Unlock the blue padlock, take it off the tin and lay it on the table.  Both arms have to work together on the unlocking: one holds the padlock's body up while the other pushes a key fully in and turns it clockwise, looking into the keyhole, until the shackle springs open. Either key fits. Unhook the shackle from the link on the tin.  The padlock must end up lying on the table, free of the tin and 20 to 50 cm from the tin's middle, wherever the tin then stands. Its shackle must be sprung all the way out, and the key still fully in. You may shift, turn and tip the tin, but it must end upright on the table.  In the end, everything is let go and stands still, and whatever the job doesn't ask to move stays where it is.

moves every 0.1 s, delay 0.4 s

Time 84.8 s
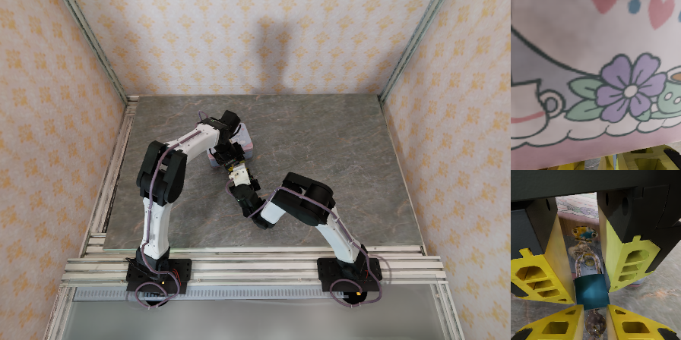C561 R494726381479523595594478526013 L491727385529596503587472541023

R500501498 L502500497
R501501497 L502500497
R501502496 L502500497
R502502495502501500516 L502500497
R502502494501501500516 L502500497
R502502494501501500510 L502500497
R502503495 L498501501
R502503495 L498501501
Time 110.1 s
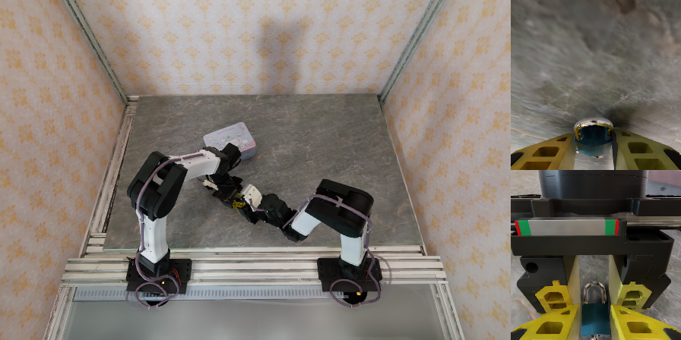C561 R493725349425540553559501581012 L491736350532591475557502582023

R522526485494500487505
R524526484493500486500
R525527484493500486500
R523528485493500486500
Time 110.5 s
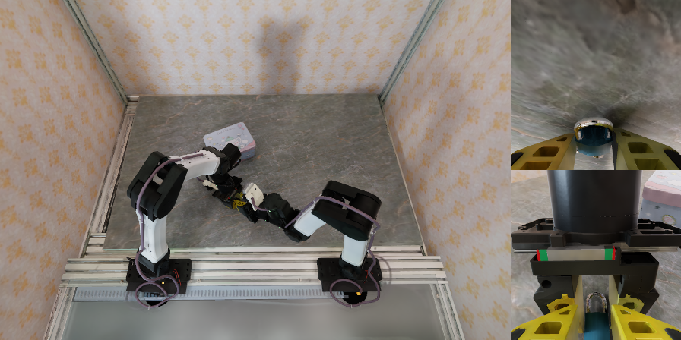C561 R493721349424537554558502581020 L491736350532591475557502582023

R521530486493500486500
R520530487493500486500
R519529488494500487500
R519528488494500487500
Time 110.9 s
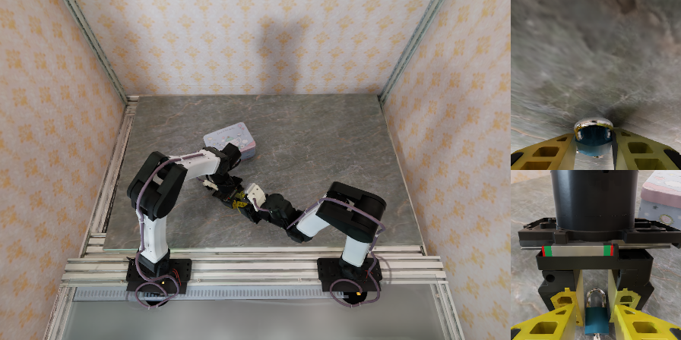C561 R495720348424537553558502581023 L491736350532591475557502582023

R519528488494500487500
R516526489494500488500
R512521492495500490500
R509518495496500492500
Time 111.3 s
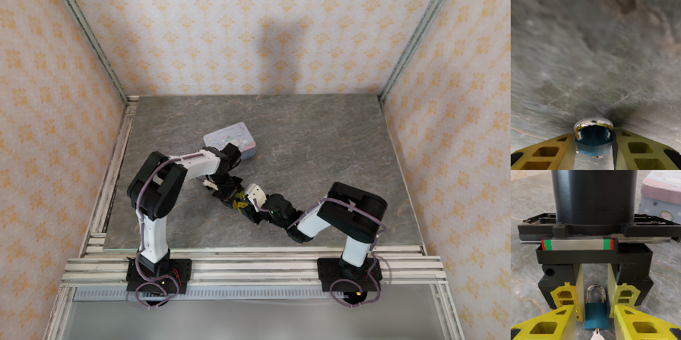C561 R496722347425539553558502581023 L491736350532591475557503582023

R507514497497500493500
R505510498498500495500
R503505499
hold
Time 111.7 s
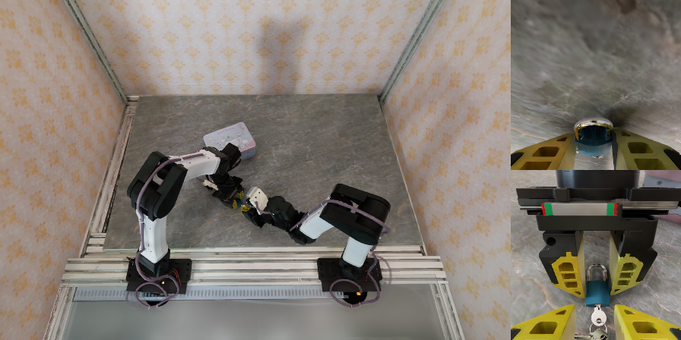C561 R499725345427545551558501582023 L491736350532591475557503582023

hold
R499498501
R499498501
R499498501
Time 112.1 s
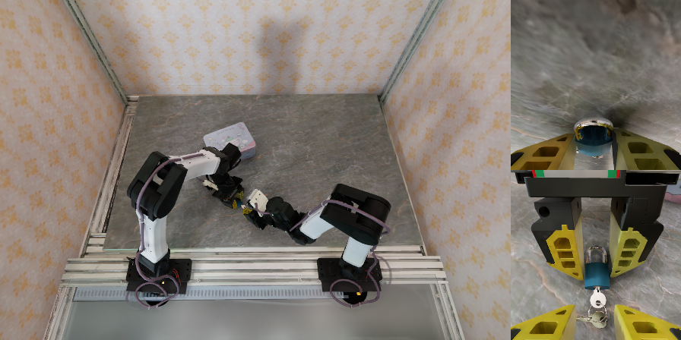C561 R500728344429550550558501582023 L491736350532591475557503582023

R499498501
R499498501
R499498501
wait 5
R497503505501501501500
R495507507
R493509509
R493508509
R491505510501501503500
R490502511502501504500
R489504511502501504500
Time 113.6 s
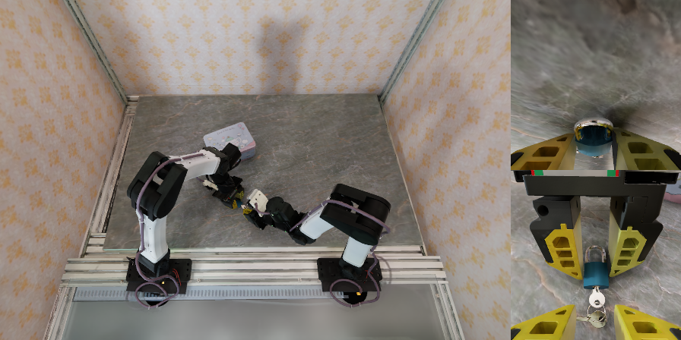C561 R500730344430551550558500582023 L491736350532591475557503582023

R490506510502501503500
R490506509501501503500
R492503509501501503500
R494501508501501503500
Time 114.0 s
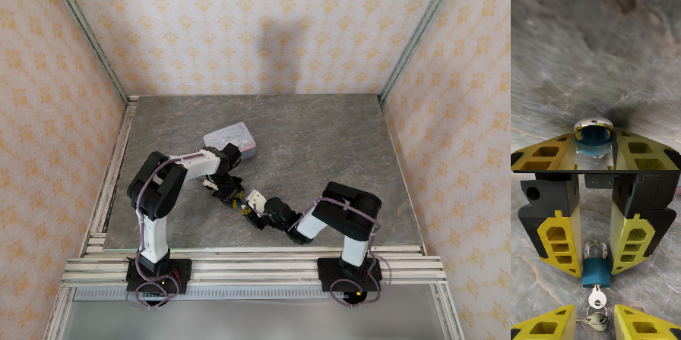C561 R499732345430551550558500582023 L491736350532591475557503582023

R495501507
R495501506
R496502506
R496502506
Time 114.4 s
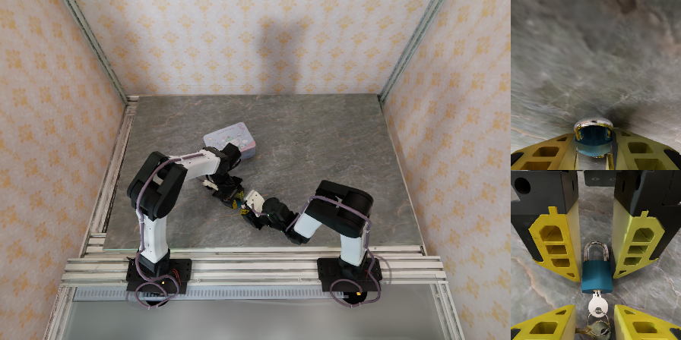C561 R498733346429550550558500582023 L491736350532591475557503582023

R497502505
R498500504
R500500503
hold
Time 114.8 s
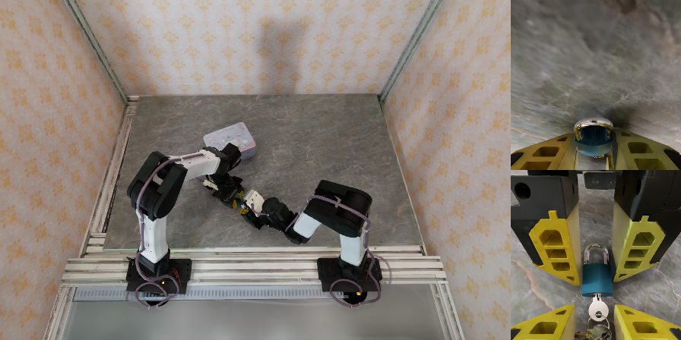C561 R497733346429549550558500582023 L491736350532591475557503582023

hold
hold
hold
R498501497500499500488
